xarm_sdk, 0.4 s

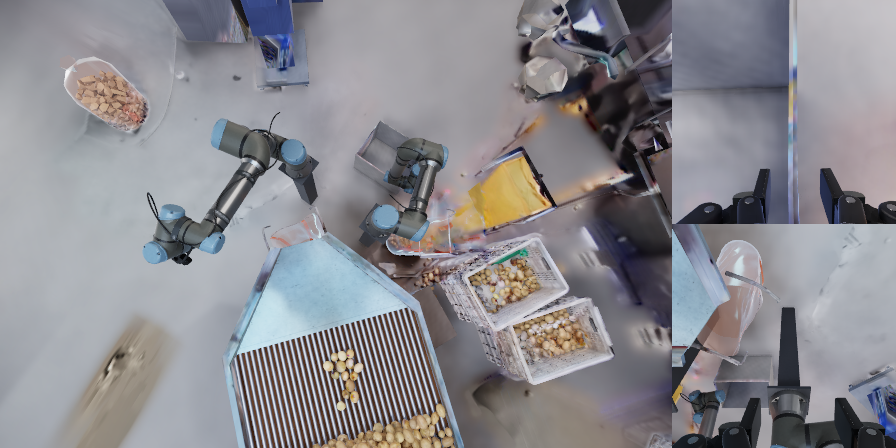R 513 -267 412, -42 0 -91, 2 -100 -1, 57. L -560 252 -500, -34 -6 -94, -3 100 -5, 40. Camera 363 248 1761, -13 -9 -99, -59 81 0
right.set_servo_cartesian([512.9, -266.6, 412.2, -179.6, 25.1, 1.3])
right.set_gripper_position(554)
left.set_servo_cartesian([-559.9, 252.1, -500.4, -176.9, -20.1, -179.4])
left.set_gripper_position(384)

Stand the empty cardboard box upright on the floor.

right.set_servo_cartesian([512.8, -266.6, 412.4, -179.6, 25.1, 1.4])
right.set_gripper_position(557)
left.set_servo_cartesian([-534.6, 256.5, -434.5, -176.7, -20.3, -179.4])
left.set_gripper_position(795)
